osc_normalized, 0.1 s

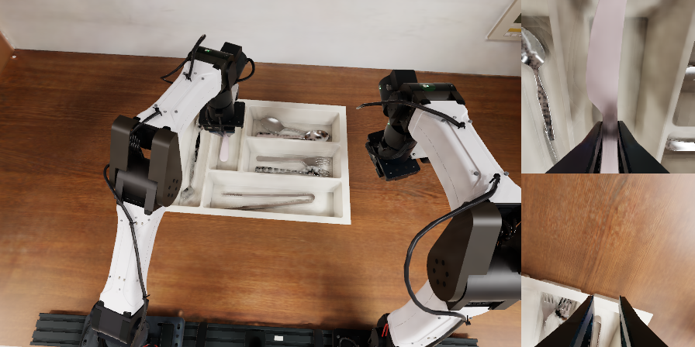R 342 -246 140, 3 -12 -99, -96 -30 1, 21. L 467 110 61, 4 -2 -100, 0 -100 2, 13. Camera -6 7 794, 45 1 -90, 6 -100 2

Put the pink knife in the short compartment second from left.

[-0.002, -0.012, 0.004, -0.001, -0.001, 0.007, 0.52, 0.005, -0.002, -0.011, -0.002, -0.007, 0.000, 1.00]
